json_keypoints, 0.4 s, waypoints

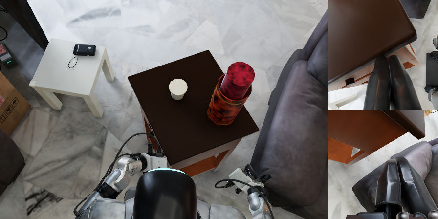R 199 -277 769, 83 2 -55, 46 -58 67, 0. L 232 27 739, 41 -61 -67, -88 -8 -47, 0. Camera -31 7 1780, 40 2 -92, 5 -100 0
{"right": {"points": [99.1, -278.7, 835.6, 194.7, -271.1, 762.7, 203.8, -282.7, 776.2]}, "left": {"points": [181.8, 100.1, 819.9, 222.8, 25.8, 734.5, 240.3, 27.4, 743.9]}}

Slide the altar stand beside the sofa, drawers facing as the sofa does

{"right": {"points": [87.4, -278.4, 859.7, 173.7, -261.8, 777.4, 183.7, -275.9, 787.5]}, "left": {"points": [179.1, 68.0, 829.9, 215.7, -15.7, 751.5, 232.6, -16.1, 762.2]}}
